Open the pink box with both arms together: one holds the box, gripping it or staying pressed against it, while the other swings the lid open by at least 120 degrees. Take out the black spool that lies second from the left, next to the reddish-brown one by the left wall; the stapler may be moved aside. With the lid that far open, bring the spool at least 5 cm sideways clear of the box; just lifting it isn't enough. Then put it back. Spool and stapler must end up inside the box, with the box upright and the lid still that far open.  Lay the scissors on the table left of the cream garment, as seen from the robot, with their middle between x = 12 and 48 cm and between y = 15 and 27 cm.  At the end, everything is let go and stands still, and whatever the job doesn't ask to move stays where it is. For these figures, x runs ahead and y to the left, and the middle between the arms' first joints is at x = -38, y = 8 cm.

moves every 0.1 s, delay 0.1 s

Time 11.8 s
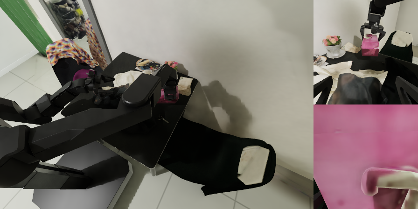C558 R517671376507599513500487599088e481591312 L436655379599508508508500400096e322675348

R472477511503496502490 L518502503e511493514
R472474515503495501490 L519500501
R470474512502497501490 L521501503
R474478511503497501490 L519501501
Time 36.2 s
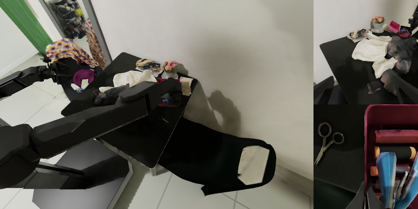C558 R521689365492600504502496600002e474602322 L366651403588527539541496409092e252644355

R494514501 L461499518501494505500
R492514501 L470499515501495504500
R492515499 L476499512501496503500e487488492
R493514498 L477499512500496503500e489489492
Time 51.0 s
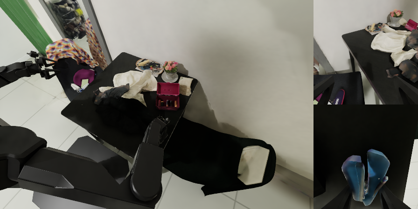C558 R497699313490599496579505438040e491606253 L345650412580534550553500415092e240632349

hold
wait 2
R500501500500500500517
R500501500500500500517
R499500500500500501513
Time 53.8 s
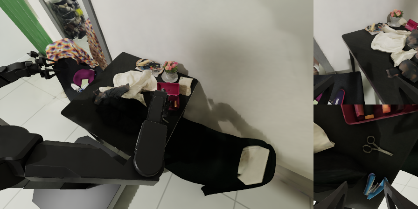C558 R502676346496600502598504479056e492603270 L345650412580534550553500415092e240632349

R509493531503495497500
R511495527502496497500
R513496529502494497500
R513493538503495497500
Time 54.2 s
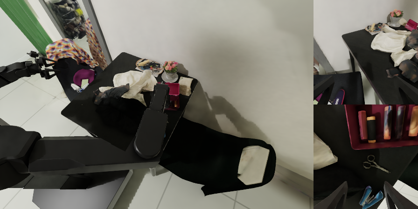C558 R503676358497600505599504489056e491603281 L345650412580534550553500415092e240632349

R510491532503496497500
R512497521502498497500e496492523
R513502514501498497500e496493519
R509503513
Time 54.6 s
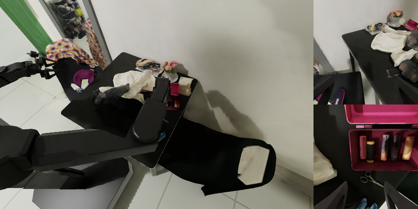C558 R505677367498600507600502496056e489604291 L345650412580534550553500415092e240632349

R506501514501499498500
R506499512502498498500
R508498509501499497500
R508498508500499497500
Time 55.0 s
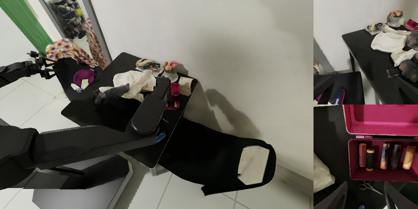C558 R506680371498600508600502497056e487604296 L345650412580534550553500415092e240632349

R506497509
R506497510501499498500
R507495508
R507494505
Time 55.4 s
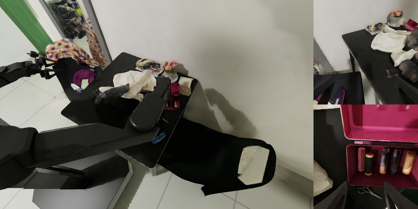C558 R506682373498600508600502499056e486605299 L345650412580534550553500415092e240632349

R506493504
R505492504
R504492504
R502493504
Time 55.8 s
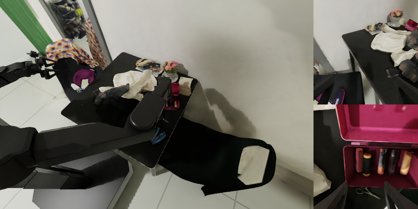C558 R507680374499600508600501499056e486605300 L345650412580534550553500415092e240632349

R501497502
hold
hold
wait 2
R500514500501502500472
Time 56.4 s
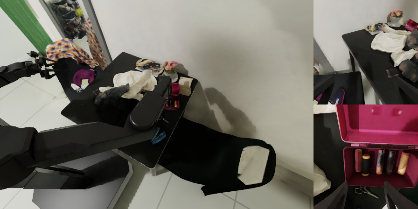C558 R507680374500600508600500499056e486605300 L345650412580534550553500415092e240632349

R501528499501504500472
R499527495498504500484
R498533490496503501500
R499531492498502501500
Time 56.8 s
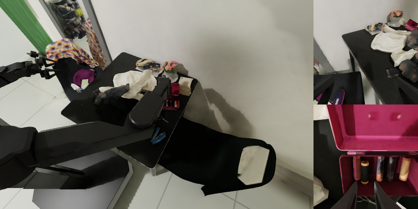C558 R508686376501599511600499496027e484607302 L345650412580534550553500415092e240632349

R500531492498502501500
R499523491497501501500
R500520491497501501500
R501518493
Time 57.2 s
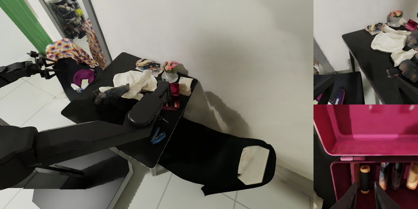C558 R508691376501599511600500495027e483610305 L345650412580534550553500415092e240632349

R499521493
R499520491
R499518491
R500517492
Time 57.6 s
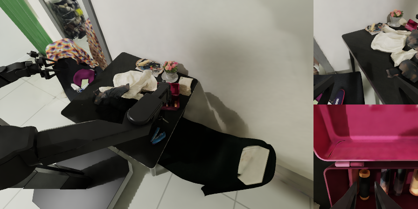C558 R508695376501599511600500495027e481612307 L345650412580534550553500415092e240632349

R499518493
R498519492
R499516491
R499512491
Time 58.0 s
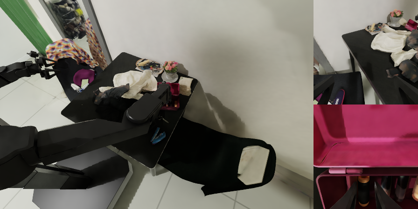C558 R509697376501599511600500495027e480613308 L345650412580534550553500415092e240632349

R498512491
R497511493
R497510493
R497510493
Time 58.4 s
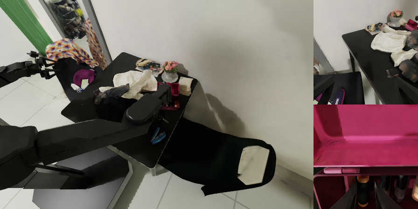C558 R508698375501599510600500494027e480613308 L345650412580534550553500415092e240632349

R498508494
R500504496
hold
hold
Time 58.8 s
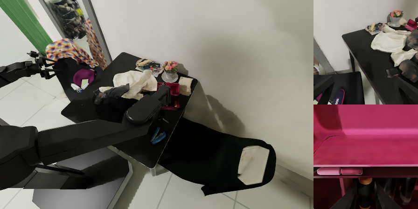C558 R508700374500600509600500494027e480614308 L345650412580534550553500415092e240632349

hold
R501500499500501500485
R501500499500501500485
R500500499500500500492
R500500500500500500494
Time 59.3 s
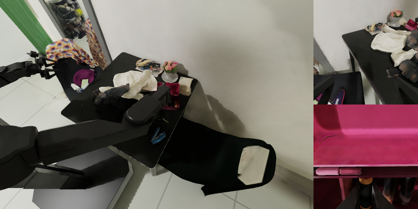C558 R508700374500600509600500494017e480614308 L345650412580534550553500415092e240632349

R499500500500500500494
R500500500500500500495
R500500500500500500505
hold
R503488503
R506477506
R507460506
R508445506503501499500
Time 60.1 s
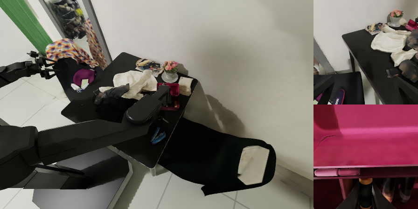C558 R508697372501600504600500494017e482612305 L345650412580534550553500415092e240632349

R508435497505500500500
R505437488505499500500
R503459477504499500500
R501478472504498501500
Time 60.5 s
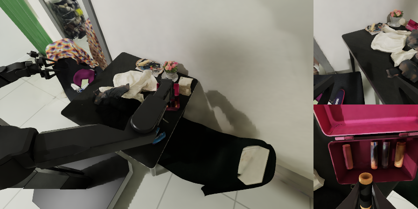C558 R512679366502600506600499492017e488604294 L345650412580534550553500415092e240632349

R500489469502498501500
R500493480
R499497477
R499497473
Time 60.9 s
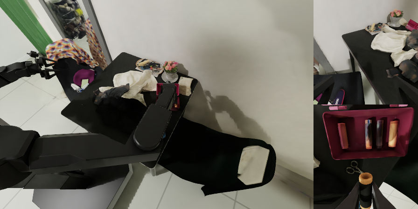C558 R512676356502600507600499494018e491601281 L345650412580534550553500415092e240632349

R502497465
R504497473
R500496481
R497496486
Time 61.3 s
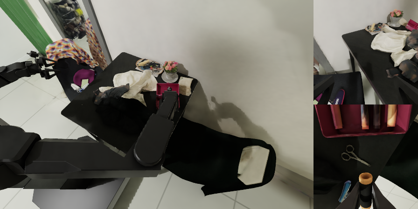C558 R514676345502600507600499494018e492599271 L345650412580534550553500415092e240632349

R499497484
R502497484
R500497488
R499497492
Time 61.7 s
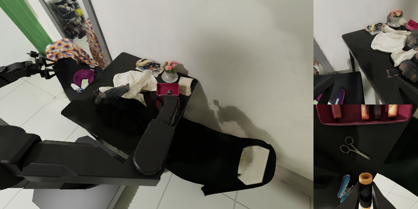C558 R514676340502600507600499494018e493598267 L345650412580534550553500415092e240632349

R500497492
R500497492
R500497491
R500497492
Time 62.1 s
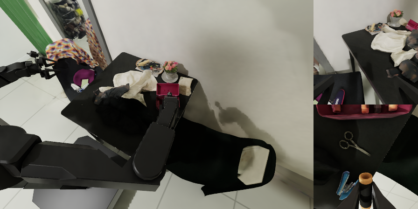C558 R514676337502600508600499494018e493598264 L345650412580534550553500415092e240632349

R500497495
R499497498
R499497500
R499497500
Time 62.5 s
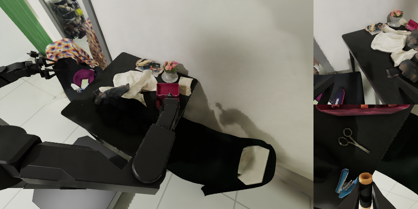C558 R514676335502600508600499494018e493597263 L345650412580534550553500415092e240632349

R500497499
R500497499
R501498499
R500498501
R499499501
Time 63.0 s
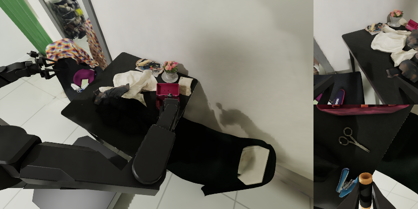C558 R514676335501600508600500494018e493597262 L345650412580534550553500415092e240632349

hold
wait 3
R499499515
R497499530
R494500545
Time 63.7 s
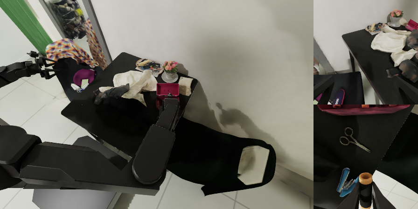C558 R514677337501600507600500493018e493598265 L345650412580534550553500415092e240632349

R494497538
R498494535
R502494535
R498495546
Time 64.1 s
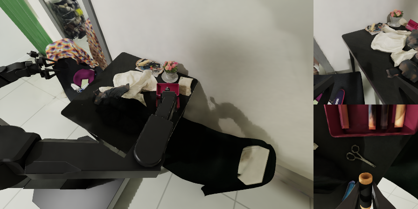C558 R512677348500600507600500493018e492600275 L345650412580534550553500415092e240632349

R495495538
R498495534
R502495534
R499494545
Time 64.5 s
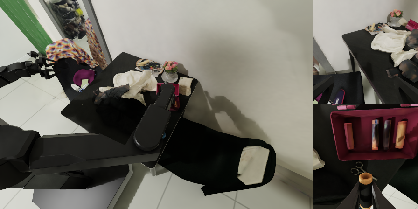C558 R511678360500600507600501493017e490602286 L345650412580534550553500415092e240632349

R495494537
R498504530
R503514526
R503512521
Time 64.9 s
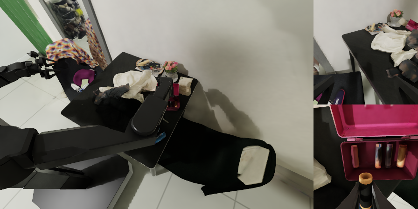C558 R509678371499600509600502494017e487604296 L345650412580534550553500415092e240632349

R498521513
R502528504
R504526497498501498500
R498528497497500499500
